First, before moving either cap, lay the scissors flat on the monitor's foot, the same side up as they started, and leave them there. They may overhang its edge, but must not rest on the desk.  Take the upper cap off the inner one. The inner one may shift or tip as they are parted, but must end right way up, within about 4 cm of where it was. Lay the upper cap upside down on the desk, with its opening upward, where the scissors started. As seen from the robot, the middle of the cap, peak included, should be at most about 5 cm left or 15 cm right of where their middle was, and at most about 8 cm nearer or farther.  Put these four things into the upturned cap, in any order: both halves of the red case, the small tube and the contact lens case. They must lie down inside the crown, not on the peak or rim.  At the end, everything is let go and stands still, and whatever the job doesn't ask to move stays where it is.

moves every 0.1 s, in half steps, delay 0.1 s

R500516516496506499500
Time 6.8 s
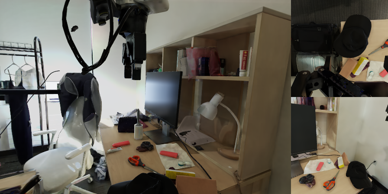C509 R488506346497600501467498594088e375439312

R499532531489510498500
R499562562481520498500
R499588582472528496500
R502608600466536496500
R504620608462538495500
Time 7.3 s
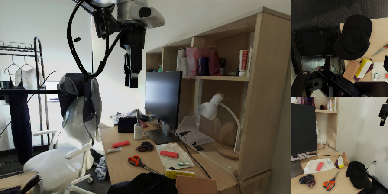C509 R487514355496600494476505597088e378439316

R505624612459540493500
R508624611459542493500
R511622613463542491500
R517618613466542488500
R522618614471542484500
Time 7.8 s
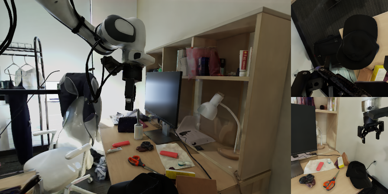C509 R484537376494596472500528596088e393439329

R522620616474540479500
R522624616479540474500
R520626615482538469500
R519630613487536462500
R519630611492536457500
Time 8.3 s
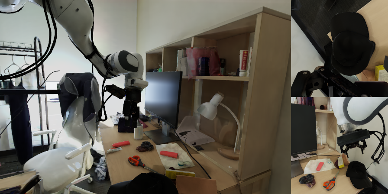C509 R483561397498591459528539588088e411447345

R518634609498534449500
R518634607501530444500
R517636603503528437500
R517638603507528435500
R515630597507526437500
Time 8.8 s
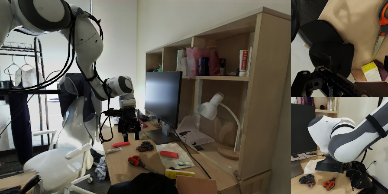C509 R484587416519588457555526579088e419459361

R516622593508524440500
R520596575507518451500
R523572562505514462500
R527540543504508474500
R527516528503504485500
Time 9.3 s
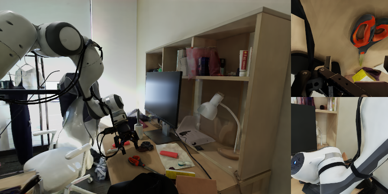C509 R482607429540581456570505571088e419472377

R527500516502502491500
R523494509501500494500
R516492506
R512496505
R507498504
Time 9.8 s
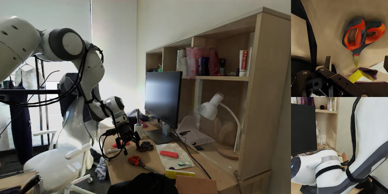C509 R485608431542580456571501571088e419476380

R505500503
hold
hold
hold
hold
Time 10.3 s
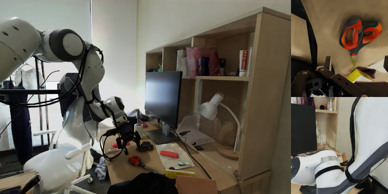C509 R486609432543579457571500571088e419476380

R499496496
R500496498
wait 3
R503516503
R506532507
R508546508
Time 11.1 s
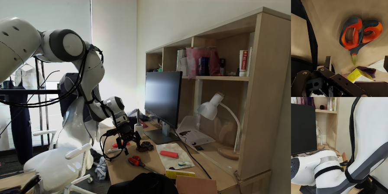C509 R486609431543579456571501571088e419477380

R509554510
R507556511
R507552511
R505546511
R505540511
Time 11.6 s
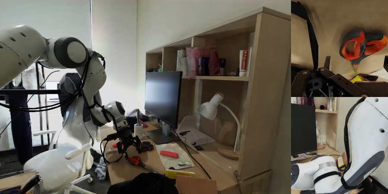C509 R486616431543578454571502570088e420482383

R505532511506498501500
R505528511506498501500
R505522511506498501500
R505520511
R502516510
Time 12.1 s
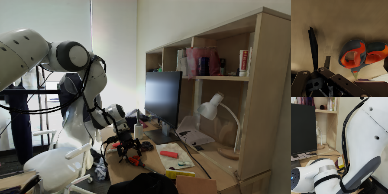C509 R487620431543578455571501570088e421485384

R502514510
R502512510504500501460
R502510510504500501460
R502510508504500501460
R501508504502500501460
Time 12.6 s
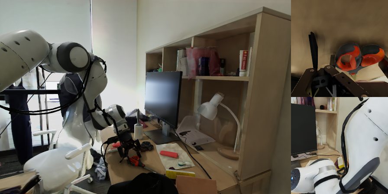C509 R487621432543578455571501570074e421486385

R499508502502500501460
R499508502502500501460
R498508500
R498508500
R498508500
R498508500
R498508500
R498508500
R498508500
R498508500
R496508501
R496508501
R496508501
R496508501
R496508501
R496508501
R496508501
R496508501
R496508501
R495484497
R493460496
R490426492500498502490
R487392487500496502490
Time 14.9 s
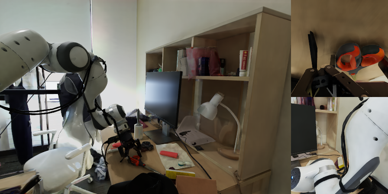C509 R488620433544579457571499571074e421484384

R494376485499478513490
R501370485499460521490
R509394487501442531490
R517418486500432535490
R522440489500424535490
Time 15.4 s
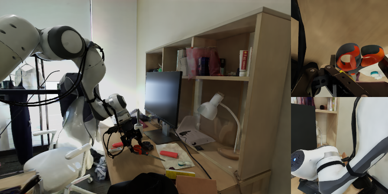C509 R491605437545584468556502583074e420474378

R526454496500420533490
R526462512500416527490
R527466526501416522490
R529472542503414514490
R532478556504414507490
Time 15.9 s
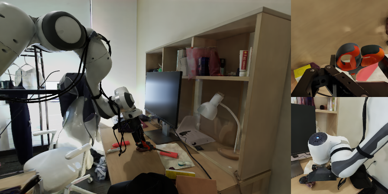C509 R498601442539592492510504599074e427469368

R535490570506412501490
R541500583507412494490
R548510597510414489490
R553514607513416485490
R557518616514416482490
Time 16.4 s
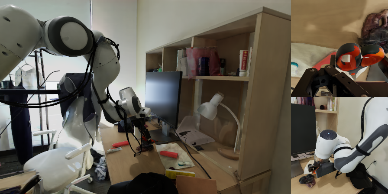C509 R504600456536591519457498590074e435475364

R560520621516416480490
R563520625518418479490
R568518628519418477490
R568520619520428479490
R568522611520438481490
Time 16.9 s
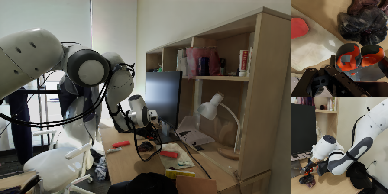C509 R511606476528585545417497556074e448494363

R561532592515458486490
R554542578510474491490
R544546563503486495490
R534542556501494498490
R527528543
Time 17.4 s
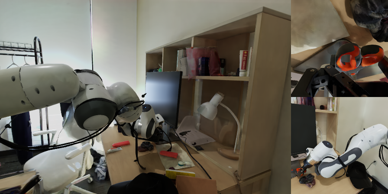C509 R518614489521579558406499535074e454519361

R520518530
R517506520
R515498513
R513498509
R510500506494498499490
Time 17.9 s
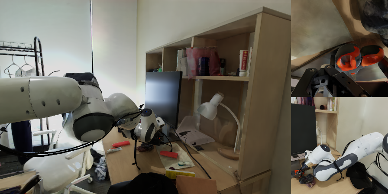C509 R520619493522577559407499535074e451529365

R507500504494498501490
R505500503494496501490
R505500503494496501514
R505500503494498501514
R502500501494498501514
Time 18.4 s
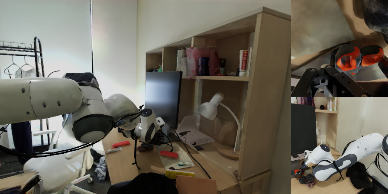C509 R521619493522577559406499535077e451530366

R503496503494498501508
R503490505
R501488506
R501488506
R501490504
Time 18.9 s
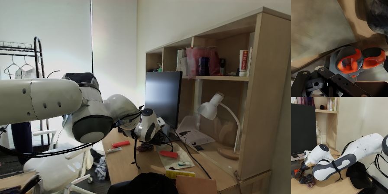C509 R521620493521579558406499535088e450530366

R500494500
R500496498
hold
hold
hold
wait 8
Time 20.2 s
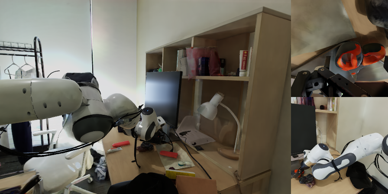C509 R521619494521579558406500534088e450530367

hold
hold
hold
hold
hold
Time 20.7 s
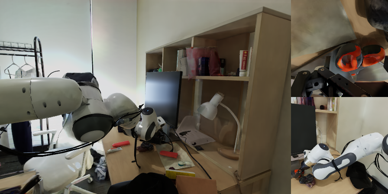C509 R521619493521579557406500534088e451529366

hold
R495480489
R492458477
R485430454500504500500
R478408435
R467404405490516502467
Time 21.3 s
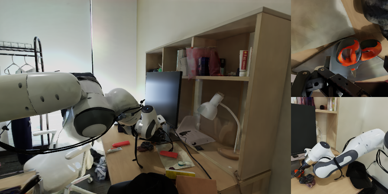C509 R521614491521579558406499535088e452522364

R455406381483526504467
R442412356473544507470
R432412338465556508481
R426410329461564509491
R420410324457568510500
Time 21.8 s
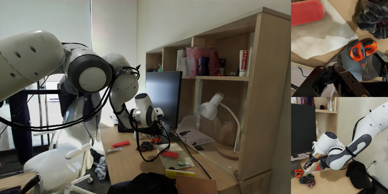C509 R518601470529586542417501556055e449491358

R418414324461570507500
R417422327466570504500
R420438330475570498500
R423450334480568495500
R429466336488566486500
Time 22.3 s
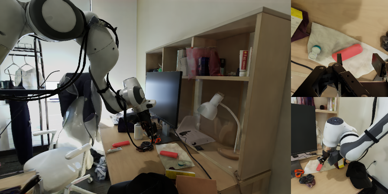C509 R510587435537593505452515587055e431462354

R434476339494564477500
R445490342502560465500
R451500349508556457500
R460502405508536467500
R465508416512530464500
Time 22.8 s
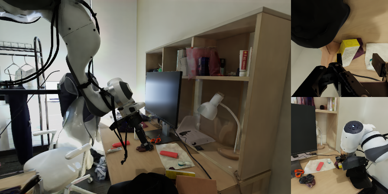C509 R503585400548586483499520598055e417450347

R478502460509516471500
R482508443511522462500
R486506466507514471500
R487510448510520465500
R488512435513524460500
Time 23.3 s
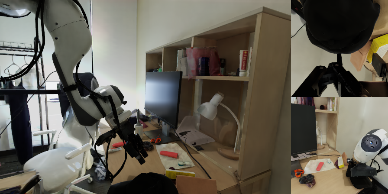C509 R499587382559577475524513596055e413447344

R492510440511522460500
R491510455510516467500
R494504491507504478500
R501498520505494486500
R503496538502488491500
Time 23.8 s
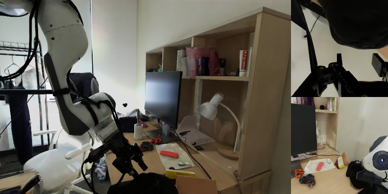C509 R497590365567566466543502590055e413447343

R506494544501486494500
R506494544499486496500
R505496544499486496500
R506498540500488498500
R505500530500492498500
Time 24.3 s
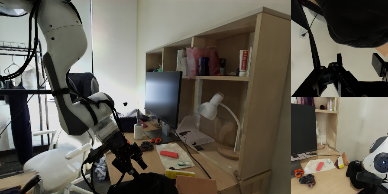C509 R497589367569565468541500591055e412447344

R506502517
R506504507
R504506501
R502508500
R501508498
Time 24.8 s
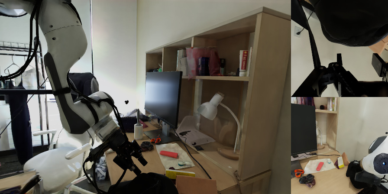C509 R498588371571564471538500592055e412447344

R501508498
R501504498
hold
hold
hold
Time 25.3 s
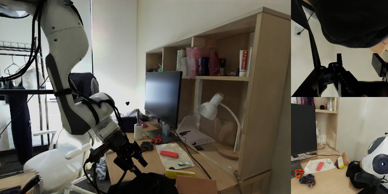C509 R498589370571564470539500592055e413447345

hold
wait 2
R513510495
R529520491
R550538484
R563552481
